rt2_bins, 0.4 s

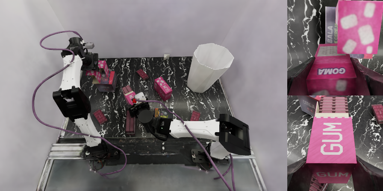R 232 121 207, 85 51 -15, 51 -86 2, 54. L 466 398 213, 57 -1 -82, -1 -100 0, 54. Camera -103 45 850, 51 4 -86, 3 -100 -2

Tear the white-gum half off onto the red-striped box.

0 128 128 128 128 128 128 217 135 129 122 129 146 127 219
